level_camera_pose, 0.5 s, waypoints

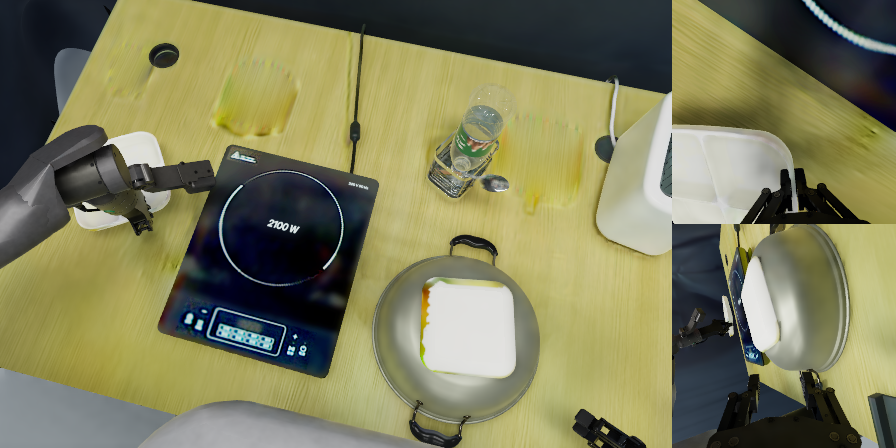R 335 755 -1, -67 38 64, 28 93 -26, 41. L -317 815 329, -8 98 20, 33 22 -92, 4. Camera 884, 0 93 36, 100 0 0
R584689250433538564528593474041 L421704332492598520533522408004

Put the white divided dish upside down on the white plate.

R584689250433538564528593474040 L421703333492597521533523409000
